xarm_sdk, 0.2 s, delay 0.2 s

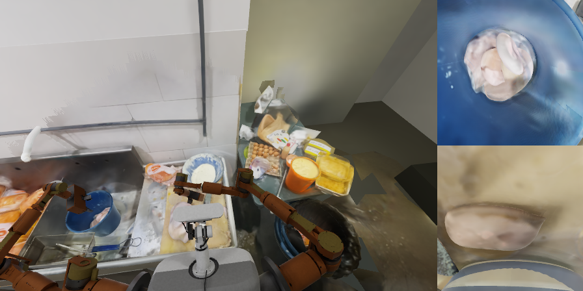R 473 75 77, 32 -21 -92, 44 90 -5, 83. L 484 747 91, 8 -14 -99, -92 -40 -2, 84. Camera -60 -57 1151, 66 -4 -75, -10 -99 -3
right.set_servo_cartesian([473.1, 75.5, 76.7, -177.0, 22.2, 155.3])
right.set_gripper_position(840)
left.set_servo_cartesian([484.1, 747.3, 90.9, -178.9, -9.1, -66.7])
left.set_gripper_position(850)

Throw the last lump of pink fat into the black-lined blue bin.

right.set_servo_cartesian([471.0, 73.1, 69.2, -176.9, 18.6, 156.1])
right.set_gripper_position(850)
